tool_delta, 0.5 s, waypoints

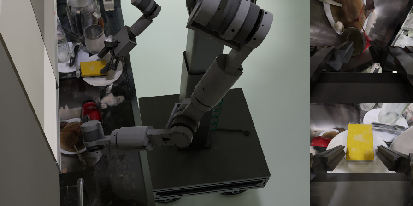R -228 1225 1108, -66 74 -11, -22 -5 97, 74. L -258 1295 838, -22 67 71, -44 -72 55, 38. Base. Camera 1429, 0 81 59, 100 0 0

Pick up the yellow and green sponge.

R494498508500500500499 L498502519499500500502 B500500500
